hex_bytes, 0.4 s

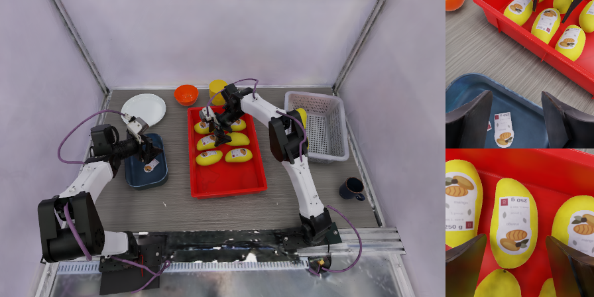R -37 863 590, -72 65 -25, -36 -4 93, 70. L -247 770 492, 66 37 65, 71 -1 -71, 58. Camera 923, 0 85 52, 100 0 0

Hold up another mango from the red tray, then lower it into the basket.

80C8077F27FC7F27F9328800800800800800800575
